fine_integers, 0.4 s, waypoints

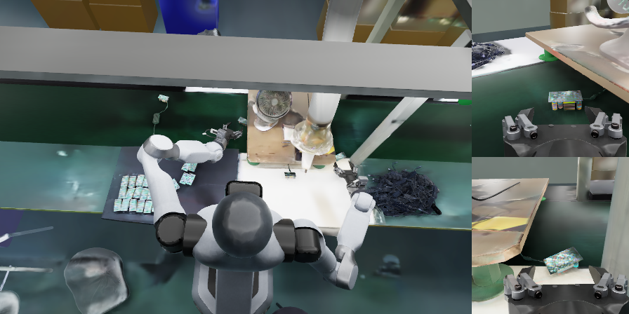R 506 -569 32, 93 4 -37, 4 -100 0, 80. L 711 25 41, 83 -40 -38, -43 -90 0, 76. Camera -146 21 1279, 46 0 -89, 4 -100 2
50598,-56872,3248,-25840,-527,-17449,8041,71120,2492,4107,23627,-5389,15844,7597

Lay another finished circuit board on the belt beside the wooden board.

50570,-56925,3175,-25852,-498,-17417,7984,71574,1270,3968,23505,-5591,15878,7632
